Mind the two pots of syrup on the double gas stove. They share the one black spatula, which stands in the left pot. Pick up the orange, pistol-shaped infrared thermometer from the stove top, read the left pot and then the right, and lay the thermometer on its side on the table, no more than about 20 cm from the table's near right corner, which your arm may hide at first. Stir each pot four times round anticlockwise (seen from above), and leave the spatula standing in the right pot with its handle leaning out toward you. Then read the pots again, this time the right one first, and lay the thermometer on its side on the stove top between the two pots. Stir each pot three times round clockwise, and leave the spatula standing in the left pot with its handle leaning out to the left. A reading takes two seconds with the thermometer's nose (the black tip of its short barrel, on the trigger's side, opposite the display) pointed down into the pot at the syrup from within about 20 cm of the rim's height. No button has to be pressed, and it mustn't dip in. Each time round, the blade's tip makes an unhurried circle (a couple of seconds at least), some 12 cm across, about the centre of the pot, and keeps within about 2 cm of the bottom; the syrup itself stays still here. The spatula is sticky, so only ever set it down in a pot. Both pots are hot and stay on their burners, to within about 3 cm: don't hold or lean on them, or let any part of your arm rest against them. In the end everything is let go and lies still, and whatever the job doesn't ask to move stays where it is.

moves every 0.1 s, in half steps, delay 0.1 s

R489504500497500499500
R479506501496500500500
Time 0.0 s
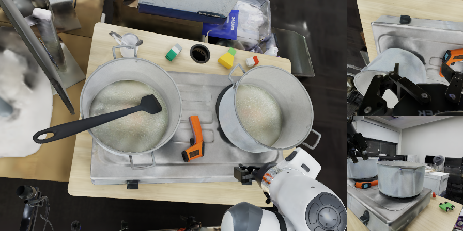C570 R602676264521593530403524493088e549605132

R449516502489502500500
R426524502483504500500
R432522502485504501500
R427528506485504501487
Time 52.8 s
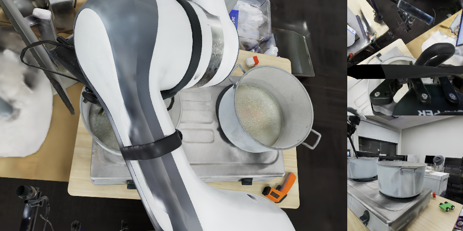C570 R490633287469590469420492559034e546595198

R525488424483490496490
R544492434486490490490
R559496446489492489490
R573504468496492484490
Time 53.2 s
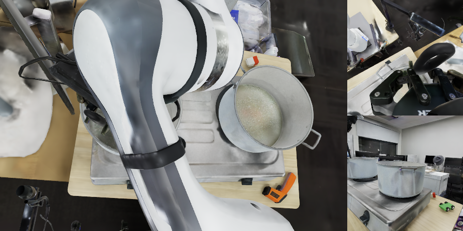C570 R493632276473587459416500554034e546595196

R584510483501492480490
R581514504507490480490
R575516519510490481490
R562516534516490485490
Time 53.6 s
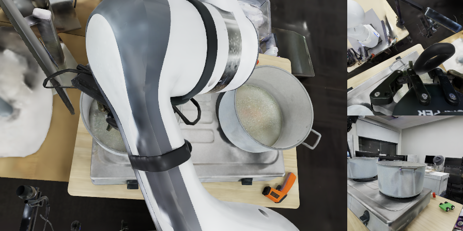C570 R504633275483589457413507549034e546595195

R551516549517488489490
R528516562521488494490
R509518576523488500490
R485516574521490505490
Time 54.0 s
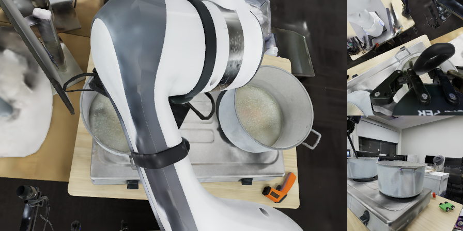C570 R511634280490592463411508545034e547595196

R467514570521488509490
R448508554518488513490
R436504541515488516490
R432498517507488519490
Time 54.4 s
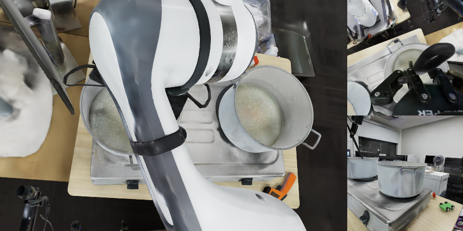C570 R508636288488594469408501540034e547596199

R427494500501490521490
R437490479496490519490
R446488465492490518490
R467486446487488511490
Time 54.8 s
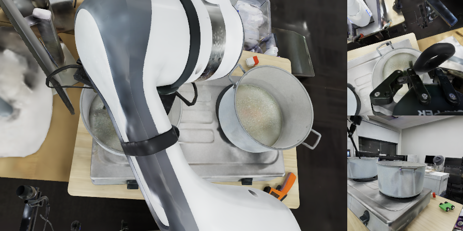C570 R499635286482593468406493534034e547596200

R485484433483488506490
R507484429483488500490
R524484429484490497490
R543488439488490492490
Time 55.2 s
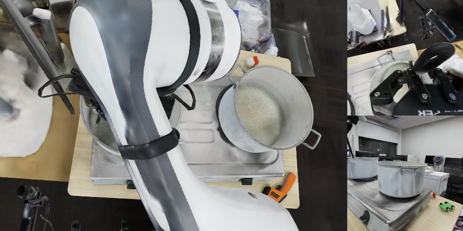C570 R497633278482589458404494528034e546596199

R557490448491492488490
R573498468496492484490
R582504486501490480490
R582512508507490480490
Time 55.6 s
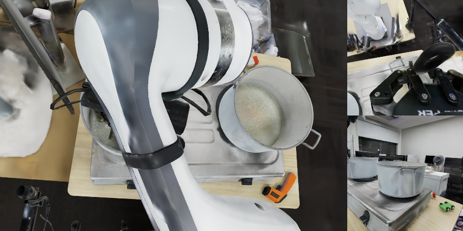C570 R505631271489587452403501523034e546595198

R577514522510490481490
R562514539516490485490
R550516554517488489490
R525518567522488496490
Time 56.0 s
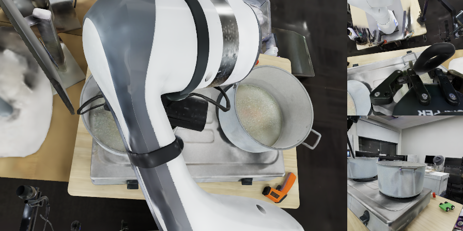C570 R516633274500589455402508518034e547595198

R508520578523488500490
R484520577524488506490
R467518572521488509490
R451512557518486513490
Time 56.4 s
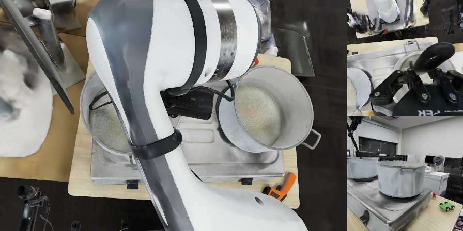C570 R518635282501593463401506513034e547596200

R439508542515486516490
R432502519507488519490
R428498502501488521490
R437494481496490519490
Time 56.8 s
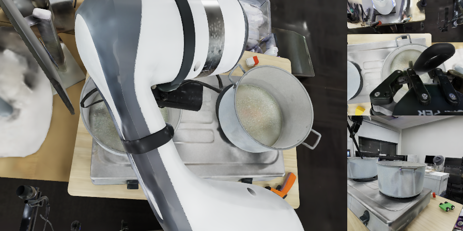C570 R511636286497594466400499506034e547596202

R449490466493490515490
R471488451487488511490
R491486437486488508490
R499488451489492504490
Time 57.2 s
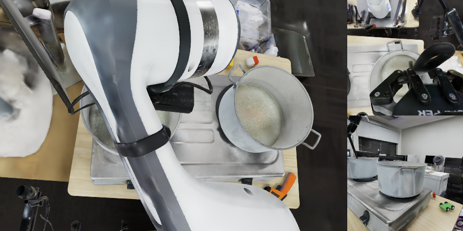C570 R505635281492592461400492501034e546596202

R512488457492492501490
R522488462492494497490
R527490464492494497490
R524492474495496498490
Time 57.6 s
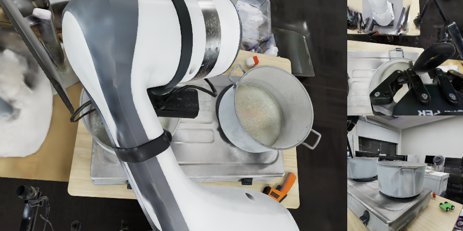C570 R506633275495589455400492496034e546596201

R525494482496496495490
R525496488500498494490
R526498490500498494490
R527498492502498493490
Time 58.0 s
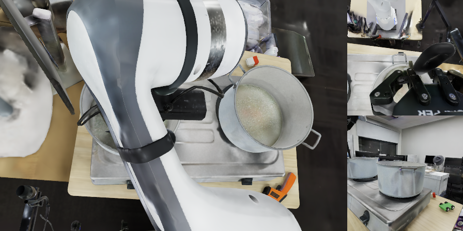C570 R509632273497588452400493494034e546596201

R529498491501496491490
R529496491501496491490
R523496493502498493490
R516498496
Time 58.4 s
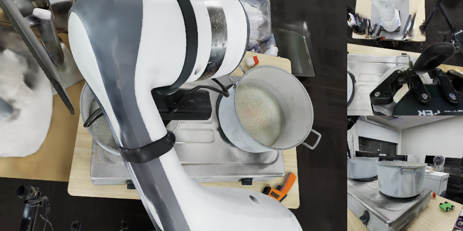C570 R512632272500587451400496493034e546596201

R512498498
R510500498
R509500496
R509500496
R507500497
R505500496
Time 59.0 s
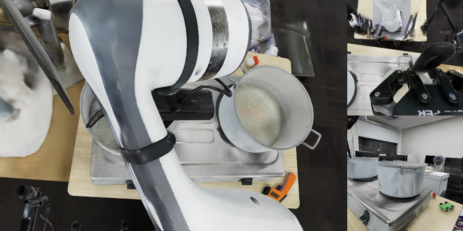C570 R513632272501587451400497493034e546596200

R503502497
R500504496
R499506498
R499506498
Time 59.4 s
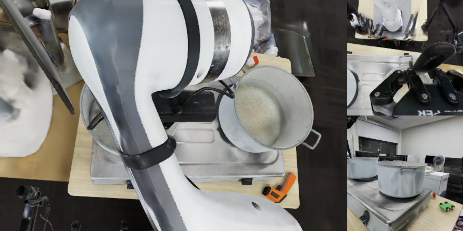C570 R514631271502588452400498493034e546596199

R498504501
hold
R497500503
R497500503
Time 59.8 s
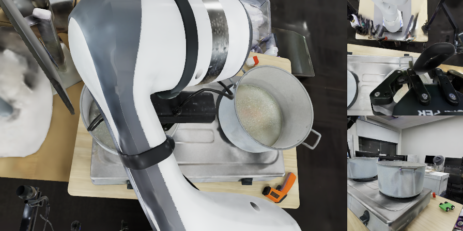C570 R514632271502587451400498493034e546596199

R497500503
R520500503502496495490
R542502503502492489490
R559504514505490485490
R565506520507488485490
R555510537512488487490
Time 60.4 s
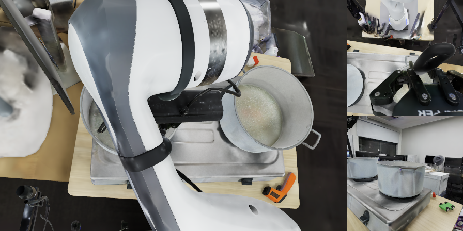C570 R520632272509588454401504489034e546596199

R541514553516488492490
R518516566518488497490
R503518571520486501490
R481518569517486506490
